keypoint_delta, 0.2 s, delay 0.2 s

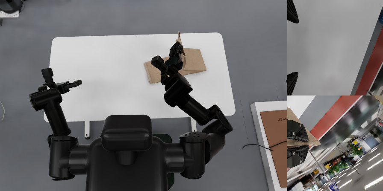R 192 986 616, 22 14 97, 63 -78 -2, 9. L -391 1188 483, 37 70 61, 90 -43 -5, 94. Camera 1281, 1 95 31, 100 -1 0

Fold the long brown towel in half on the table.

R466538495504492500491505501
